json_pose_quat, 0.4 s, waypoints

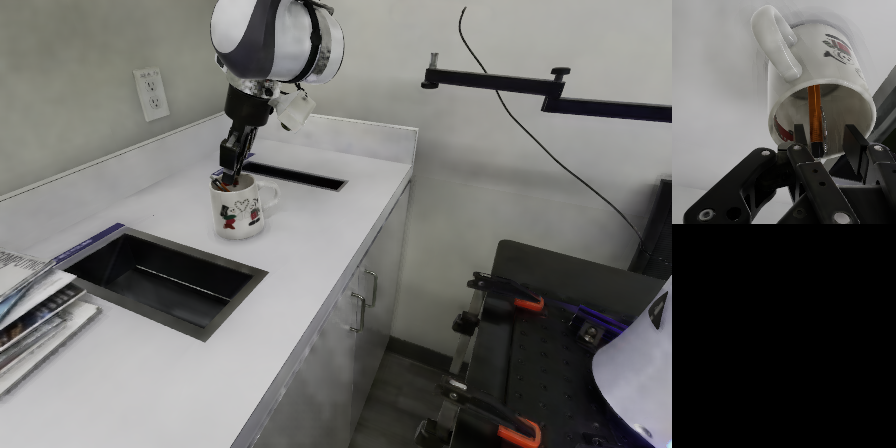R 677 -106 124, 33 11 -94, -35 94 -1, 35. Camera 229 361 410, 37 -76 -54, -90 -44 1
{"arm": {"position": [0.677, -0.106, 0.124], "rotation": [0.176, -0.175, 0.968, 0.027], "gripper": 0.035}}

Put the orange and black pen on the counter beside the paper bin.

{"arm": {"position": [0.690, -0.100, 0.087], "rotation": [0.167, -0.199, 0.965, 0.034]}}
